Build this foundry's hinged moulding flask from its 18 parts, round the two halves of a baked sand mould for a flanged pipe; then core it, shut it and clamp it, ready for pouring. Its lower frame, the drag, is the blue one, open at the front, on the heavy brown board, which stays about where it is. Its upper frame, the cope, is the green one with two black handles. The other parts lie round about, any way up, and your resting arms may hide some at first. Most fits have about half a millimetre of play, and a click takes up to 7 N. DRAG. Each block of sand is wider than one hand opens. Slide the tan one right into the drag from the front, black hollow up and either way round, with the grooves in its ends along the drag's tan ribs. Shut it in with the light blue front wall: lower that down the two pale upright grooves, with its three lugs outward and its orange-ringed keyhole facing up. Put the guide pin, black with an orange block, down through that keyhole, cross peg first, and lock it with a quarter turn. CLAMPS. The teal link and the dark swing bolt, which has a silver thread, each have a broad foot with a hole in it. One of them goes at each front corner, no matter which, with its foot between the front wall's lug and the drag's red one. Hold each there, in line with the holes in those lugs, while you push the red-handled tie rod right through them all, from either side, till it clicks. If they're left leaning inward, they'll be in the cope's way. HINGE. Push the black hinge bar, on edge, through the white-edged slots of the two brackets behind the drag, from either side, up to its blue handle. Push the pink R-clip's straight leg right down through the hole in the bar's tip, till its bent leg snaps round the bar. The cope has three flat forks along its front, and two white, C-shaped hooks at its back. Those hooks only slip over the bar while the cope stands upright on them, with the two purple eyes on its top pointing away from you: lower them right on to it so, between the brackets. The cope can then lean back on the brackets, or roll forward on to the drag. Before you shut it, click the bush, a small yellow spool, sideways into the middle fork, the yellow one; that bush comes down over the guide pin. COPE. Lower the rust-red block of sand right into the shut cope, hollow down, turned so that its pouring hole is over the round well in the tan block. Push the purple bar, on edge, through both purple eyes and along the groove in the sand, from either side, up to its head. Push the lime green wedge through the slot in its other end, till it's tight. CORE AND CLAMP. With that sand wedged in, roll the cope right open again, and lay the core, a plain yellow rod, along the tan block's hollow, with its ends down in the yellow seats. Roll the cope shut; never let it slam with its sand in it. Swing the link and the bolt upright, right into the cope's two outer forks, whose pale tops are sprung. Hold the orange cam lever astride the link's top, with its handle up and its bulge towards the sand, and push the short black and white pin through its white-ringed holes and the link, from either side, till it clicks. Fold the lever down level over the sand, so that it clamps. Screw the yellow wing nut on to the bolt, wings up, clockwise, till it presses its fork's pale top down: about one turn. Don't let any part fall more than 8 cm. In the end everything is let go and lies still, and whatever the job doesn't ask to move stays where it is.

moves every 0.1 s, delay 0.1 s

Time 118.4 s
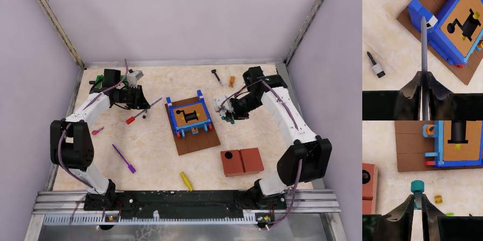C560 R530694356435576502479479595010 L455709382570561538570453447008

R447489490500494526491 L506509463497519488492
R445490491500494527491 L507511463497520487492
R449490492500494526491 L506511465497518488492
R448495492501494526491 L506516465495519488492
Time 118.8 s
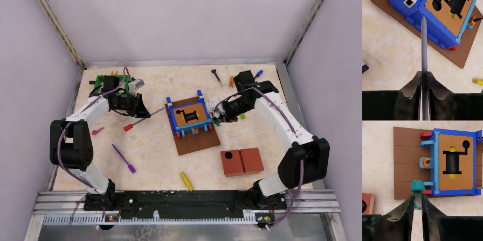C560 R519694354424565498478477595010 L455712374577557527560448439008

R449498493501494527491 L506522464494519487492
R450501492501493526491 L505525464493518487492
R452504494502493526491 L505529460491518487492
R454507497503493525491 L505528460492518486492
